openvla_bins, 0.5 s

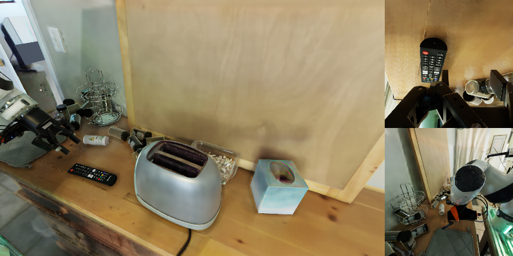R -441 66 687, 65 67 36, 14 -57 81, 55. Camera 548, 5 -82 -57

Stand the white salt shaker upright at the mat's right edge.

125 103 159 128 123 121 160
